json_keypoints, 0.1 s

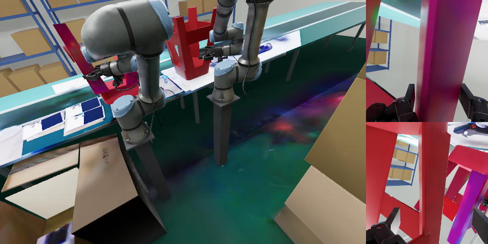R 291 -312 976, 60 79 -5, -78 58 -21, 87. L 307 418 1059, 51 85 -10, -86 50 -11, 56. Camera -719 293 1364, 71 -28 -65, -46 -88 -13
{"right": {"points": [218.2, -407.7, 981.6, 332.7, -343.6, 987.5, 248.9, -281.1, 964.6]}, "left": {"points": [245.2, 316.0, 1071.0, 274.2, 437.5, 1055.0, 339.6, 399.0, 1063.8]}}

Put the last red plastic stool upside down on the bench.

{"right": {"points": [218.2, -407.9, 981.6, 332.9, -343.8, 987.8, 248.6, -281.0, 964.8]}, "left": {"points": [239.6, 319.2, 1062.2, 287.2, 429.7, 1048.0, 316.2, 412.6, 1053.0]}}
